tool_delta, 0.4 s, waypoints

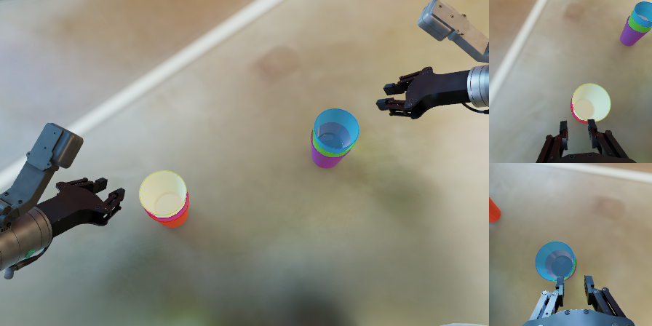R 230 691 393, -66 70 27, 48 12 87, 26. L -201 692 236, 42 70 57, 86 -11 -50, 27. Camera 905, 0 93 37, 100 0 0

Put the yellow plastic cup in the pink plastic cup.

done
